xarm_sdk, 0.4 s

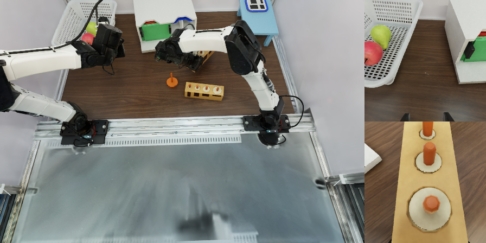R 306 -105 74, 53 -46 -71, -65 -76 1, 52. L 317 255 171, 85 12 -51, 13 -99 -2, 30. Camera -291 -23 746, 39 -1 -92, -3 -100 0
right.set_servo_cartesian([306.4, -104.6, 74.1, 179.2, -44.7, -40.0])
right.set_gripper_position(495)
left.set_servo_cartesian([317.2, 255.4, 171.1, -178.1, -59.3, 6.0])
left.set_gripper_position(281)

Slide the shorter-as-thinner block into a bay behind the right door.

right.set_servo_cartesian([314.2, -89.2, 87.5, 178.8, -44.6, -25.9])
right.set_gripper_position(108)
left.set_servo_cartesian([317.3, 255.6, 171.4, -178.1, -59.4, 6.1])
left.set_gripper_position(289)
